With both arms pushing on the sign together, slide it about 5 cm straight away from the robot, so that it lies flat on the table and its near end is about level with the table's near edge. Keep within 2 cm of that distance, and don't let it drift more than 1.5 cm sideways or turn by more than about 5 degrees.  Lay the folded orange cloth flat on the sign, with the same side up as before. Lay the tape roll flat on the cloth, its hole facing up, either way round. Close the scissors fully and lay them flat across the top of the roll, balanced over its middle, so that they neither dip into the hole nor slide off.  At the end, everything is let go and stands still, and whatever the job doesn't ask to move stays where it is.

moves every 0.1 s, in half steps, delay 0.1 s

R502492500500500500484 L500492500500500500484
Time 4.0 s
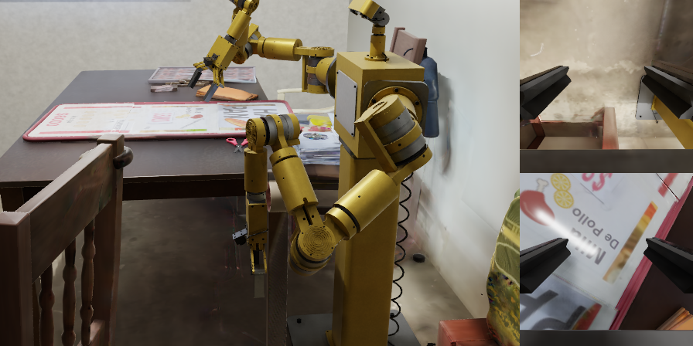C520 R442620785447584493440469574092e481586837 L501684561500600499489501599092e531636528

R504486498500498500484 L504488504500500498484
R504482496500498500473 L501486506500500498474e499468478
R504482496502498500484e514466516 L501486506502502498485e503460470
R507482495502498500476e520462520 L503484494500500500476
R506478503502500500485 L502484500500500500485
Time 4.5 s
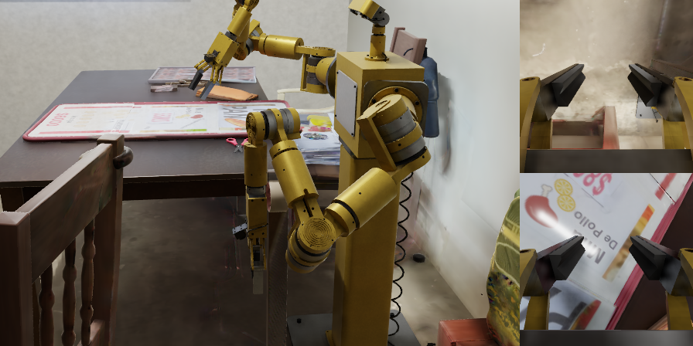C520 R443616785447585493441469574055e482582838 L501680561500600499490501599055e531631525

R504480498500498500475 L503484506500500498476e500466482
R504482496500498500484e513476512 L502484504500500498485e503458476
R504482498500498500475e516470516 L501484494500498500476
R504480502502498502485 L502484500500500500485
R506482499502498500476 L504484504500500498476
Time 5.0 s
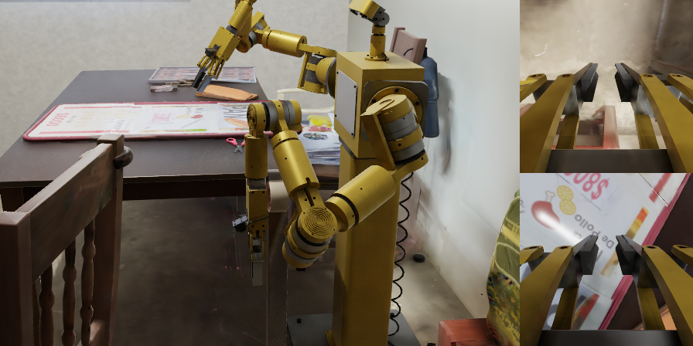C520 R444611785447584493441469575015e485576840 L501675560500600498489502599015e530624522

R506482497500498500485 L501484506502500498485e500468486
R502490496500498500495e513480510 L501494506502500498495e506472485
R500498496e513484512
R502498502 L504502502
L504502504
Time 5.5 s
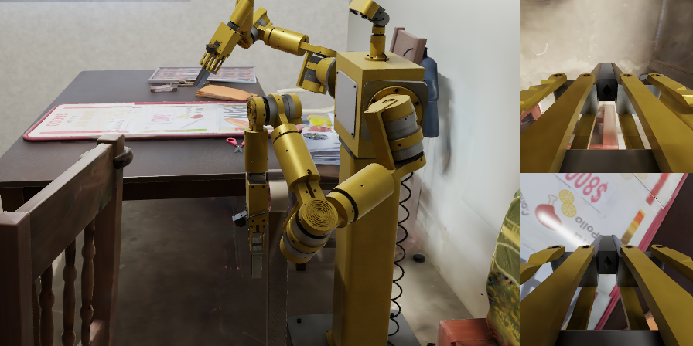C520 R445609785447584493441469574000e486573841 L501673561500600499489501599000e530620520

L503504506
L502504504
hold
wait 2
L491488525508508503500e492494503
L467450591527524507500e475474511
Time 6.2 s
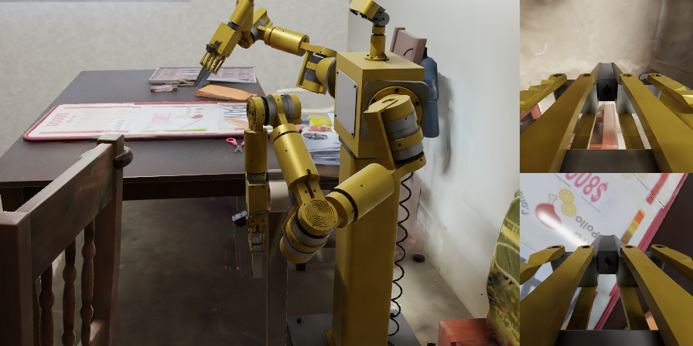C520 R445609785447584493440469574000e487573841 L501673563501600501492499600000e528618522

L445394663549542516500e457448521
L442336703562554523500e448428528
L463300703563556529500e452420529
L485302667555548528500e465424524
L498360602536530520500e480446516
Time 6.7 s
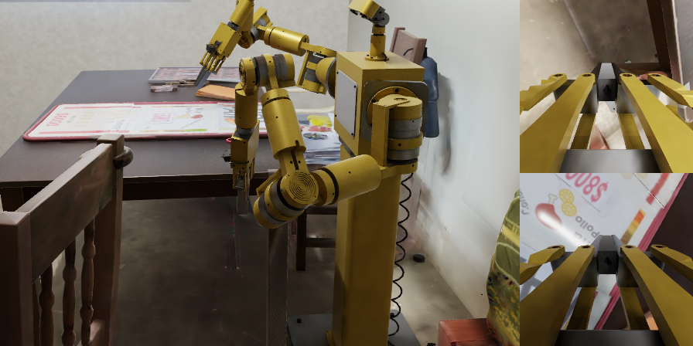C520 R445609785447584493440469574000e487573841 L492633610495586551540455580000e520606526

L500440538513510510500e491476507
L499488508
hold
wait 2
L497498512e495498506
L487492543504500500500e484492520
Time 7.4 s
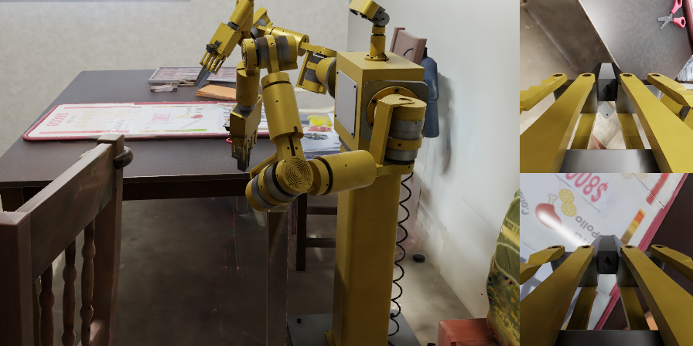C520 R445609785447584493440469574000e487573841 L492626616494582556546452575000e516600530

L478486586506498503500e469486539
L475484628507498505500e457476561
L481480665509502507500e448468583
L496476693511504509500e446462600
L517474715511508511500e450456617
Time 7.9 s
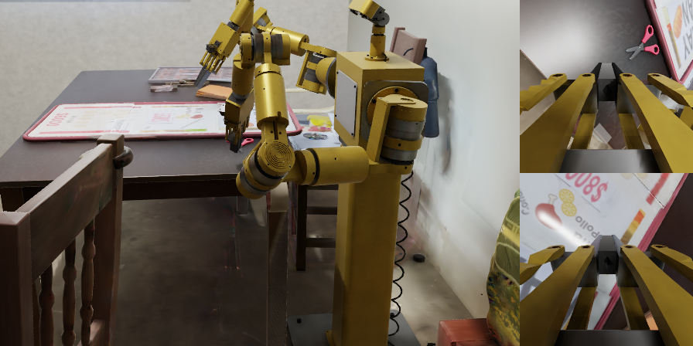C520 R445609785447584493440469574000e487573841 L485620652489576564546447571000e508594546

L546478727513512512500e457452628
L577482726515516512500e469452633
L608490716513522510500e482454635
L634498699513526510500e493456632
L649508672511528507500e504462623
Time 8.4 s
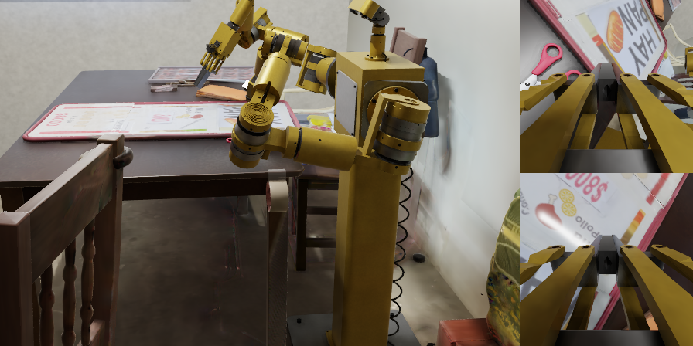C520 R445609785447584493440469574000e487573841 L505614709492565576560442556000e501583576

L653518636507528505500e512470608
L639520603506524505500e516476590
L611520569504520502500e515484566
L568516538502512500500e510490537
L527508513e504496515
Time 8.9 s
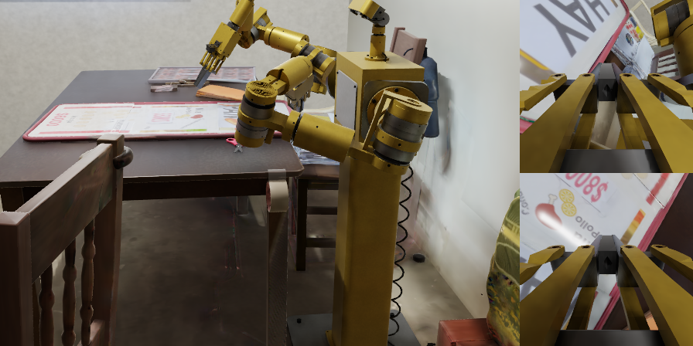C520 R445609785447584493440469574000e487573841 L535618734506560580570441540000e503577597

L506502503
hold
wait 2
R504502502498502498500e502500502
R517508510497504494500e508500515
R536516522493508489500e517502530
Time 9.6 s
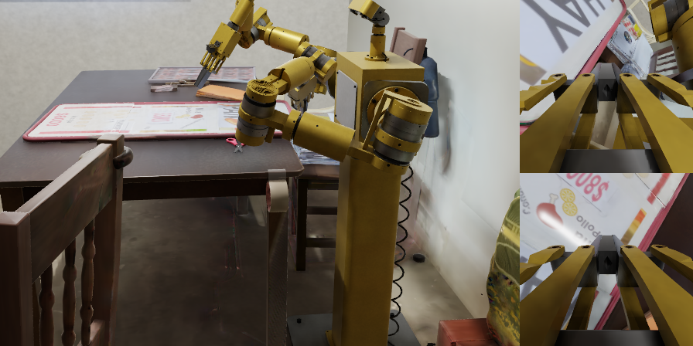C520 R447610786449586492440471575000e488573843 L536618734506560580570441540000e503577598

R554522534490512485500e527506545
R569528544486514478500e536510558
R587530548483516474500e545514566
R603530548479520469500e554518571
R618530546480522465500e560522571
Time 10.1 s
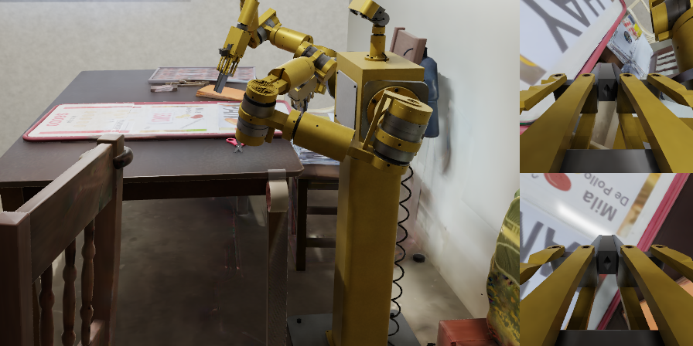C520 R468617795468593485447495585000e497575856 L536618734506560580570441540000e503577598

R628526541478524463500e566526570
R635520534476522461500e571534569
R638512528476522461500e571540563
R637504520476520461500e570542554
R632496511476518461500e569544548
